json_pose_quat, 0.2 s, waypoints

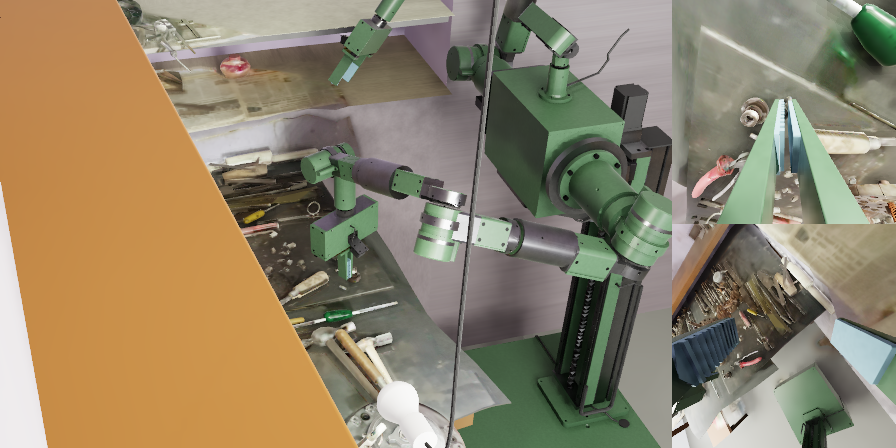R 342 -396 280, 56 -1 -83, -53 -77 -35, 86. L 453 39 46, -1 0 -100, 87 50 -1, 4. Camera 860 1476 1220, -21 -79 -58, -97 26 0
{"right": {"position": [0.342, -0.396, 0.280], "rotation": [0.093, -0.899, 0.324, -0.280], "gripper": 0.086}, "left": {"position": [0.453, 0.039, 0.046], "rotation": [0.005, -0.501, -0.865, 0.001], "gripper": 0.004}}

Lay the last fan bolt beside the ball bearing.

{"right": {"position": [0.342, -0.396, 0.279], "gripper": 0.085}, "left": {"position": [0.416, 0.040, 0.035], "rotation": [0.002, -0.503, -0.864, 0.002], "gripper": 0.000}}
